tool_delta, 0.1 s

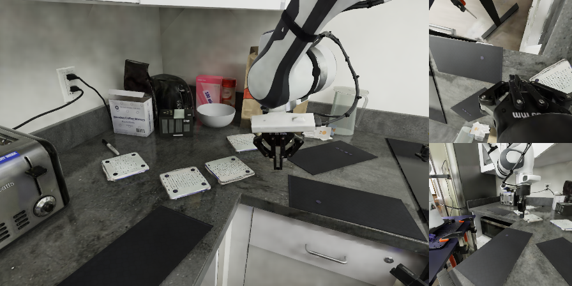R 187 371 599, 15 99 0, -97 15 20, 11. Camera 447, 1 46 89, 100 -3 0

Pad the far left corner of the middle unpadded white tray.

R491545493497503501489
